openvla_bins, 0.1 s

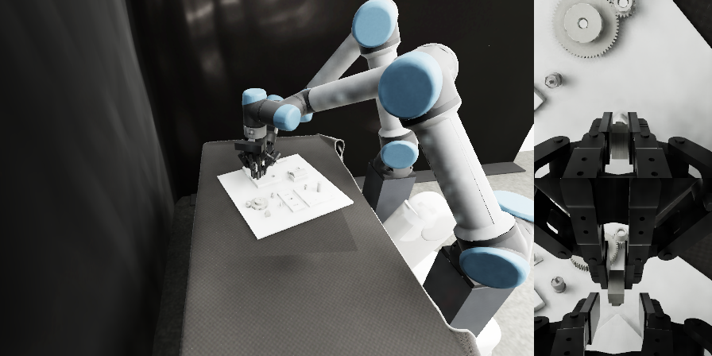R -31 -29 1123, -21 95 -24, -96 -15 23, 30. L -38 -16 1090, 1 84 54, -96 -14 23, 11. Camera 696, -1 -82 -57

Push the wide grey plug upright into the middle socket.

128 128 128 128 128 128 91 128 127 128 128 128 128 0
